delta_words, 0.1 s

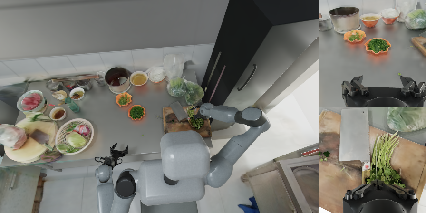R 273 1324 612, -11 97 23, 91 1 41, 2. L -314 1239 358, 16 57 80, 98 -1 -19, 89. Camera 1430, -2 87 48, 100 2 0

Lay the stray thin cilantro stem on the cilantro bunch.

R right 2 down 13 away 20 cw 4 tipright 1 close 1
